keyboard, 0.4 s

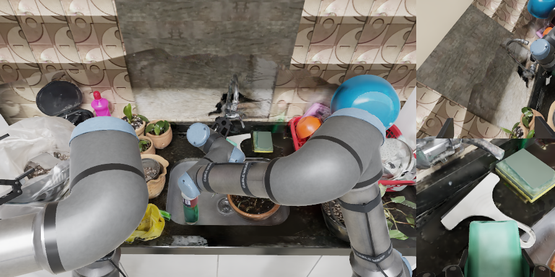R 74 882 802, 35 78 51, 78 6 -62, 57. L -411 475 420, 56 11 82, 42 82 -39, 87. Camera 957, 0 72 70, 100 0 0

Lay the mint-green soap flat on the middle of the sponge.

R> d24 f6 w10 k2 q5 j1 x41
